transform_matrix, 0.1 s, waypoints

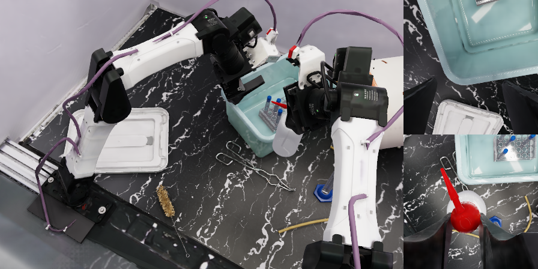R 319 -125 296, 34 59 -73, 85 -52 -2, 33. L 414 68 183, 38 -25 -89, -67 -74 -7, 85. Camera -191 -185 975, 46 27 -85, 50 -87 0
right matrix: 0.392 0.854 0.341 0.319 0.618 -0.519 0.590 -0.125 0.681 -0.021 -0.732 0.296; gripper: 0.033
left matrix: 0.644 -0.667 0.375 0.414 -0.621 -0.742 -0.252 0.068 0.446 -0.071 -0.892 0.183; gripper: 0.085

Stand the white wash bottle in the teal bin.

right matrix: 0.393 0.865 0.313 0.346 0.630 -0.501 0.594 -0.103 0.670 -0.036 -0.741 0.316; gripper: 0.000
left matrix: 0.628 -0.716 0.303 0.387 -0.683 -0.695 -0.227 0.110 0.373 -0.064 -0.925 0.188
